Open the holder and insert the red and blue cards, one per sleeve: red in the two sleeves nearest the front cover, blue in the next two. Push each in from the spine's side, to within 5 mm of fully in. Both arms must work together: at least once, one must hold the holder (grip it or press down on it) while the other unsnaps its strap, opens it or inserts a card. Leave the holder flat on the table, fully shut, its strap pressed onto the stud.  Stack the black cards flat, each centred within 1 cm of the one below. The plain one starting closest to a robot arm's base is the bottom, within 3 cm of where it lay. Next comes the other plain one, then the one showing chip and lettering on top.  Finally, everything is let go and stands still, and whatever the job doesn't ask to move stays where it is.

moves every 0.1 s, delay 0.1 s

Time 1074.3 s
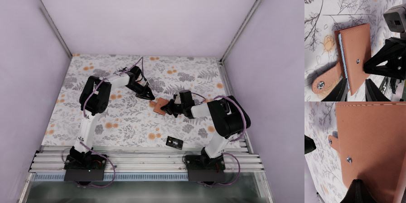C561 R524708352428561533555580474000 L510698363579555472546417468020

R502503501 L500505497
R502503501 L500504497
R502503501 L500505497
R502503501 L500504498
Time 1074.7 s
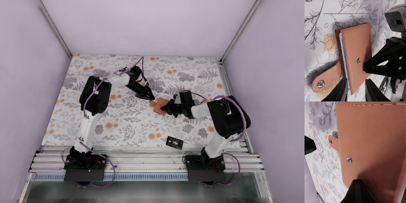C561 R524708352428561533555580474000 L510699363578556472547418468020

R502503501 L500503499
R502503501 L500503499
R502503501 L500503500
R502503501 L500503500
R502503501 L500502500
R502503501 L500502500
R502503501 L500502500
R502503501 L500503500
R502503501 L500502500
R502503501 L500502500
R502503501 L500502500
R502503501 L491504503
R502503501 L482506507
R502503501 L474508511
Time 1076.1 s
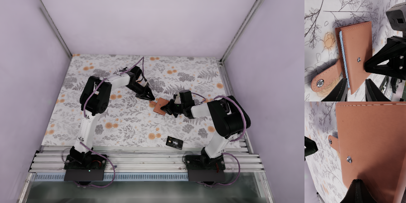C561 R524708352428561533555580474000 L510699363578556471548418468020

R502503501 L469510513
R502503501 L471519511
R502503501 L478526505
R502503501 L489524499
